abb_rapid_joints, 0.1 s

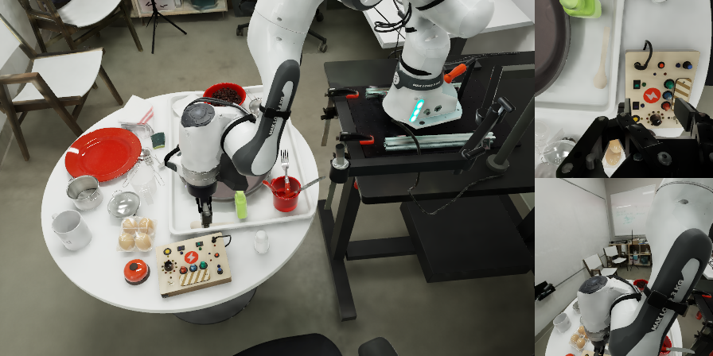R joints 19 51 3 -101 -4 159 16, 615 254 167, 9 5 -99, -15 99 4, 57. Camera 513 874 1072, -7 -63 -78, -99 12 -1
MoveAbsJ [19.2,51.5,2.7,-101.1,-3.7,158.7,15.9], vmax, fine, tool0;
g_MoveTo 56.6;

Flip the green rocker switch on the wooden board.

MoveAbsJ [21.2,59.9,0.5,-90.4,-4.4,156.1,17.0], vmax, fine, tool0;
g_MoveTo 56.4;
